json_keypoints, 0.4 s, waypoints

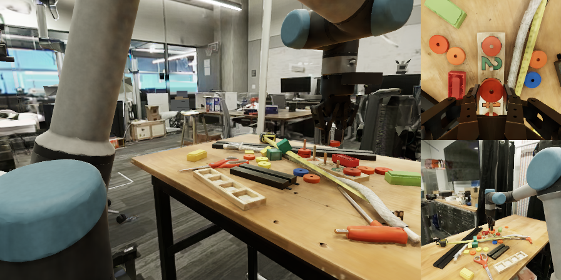R 607 -37 90, 0 0 -100, -94 34 1, 33. Camera -15 -306 218, 62 76 -21, 77 -64 -2
{"arm": {"points": [608.0, -37.4, 210.2, 632.3, -46.0, 90.1, 582.6, -28.1, 90.4]}}

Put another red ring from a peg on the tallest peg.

{"arm": {"points": [630.9, 23.4, 211.9, 640.4, 20.0, 91.9, 621.5, 26.8, 91.9]}}
